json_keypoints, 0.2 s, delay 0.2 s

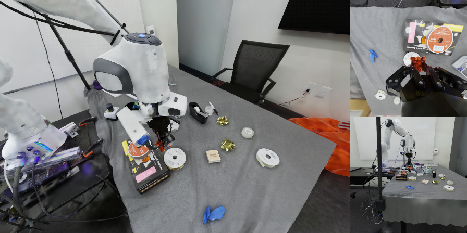R 414 -391 148, -1 -1 -100, 1 100 -1, 32. Camera 307 -655 536, 40 62 -67, 81 -58 -6
{"arm": {"points": [415.2, -390.0, 268.1, 413.7, -417.3, 148.4, 414.1, -365.0, 147.9]}}

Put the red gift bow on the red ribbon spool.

{"arm": {"points": [341.0, -305.1, 263.9, 341.0, -331.5, 144.1, 340.8, -279.8, 143.8]}}
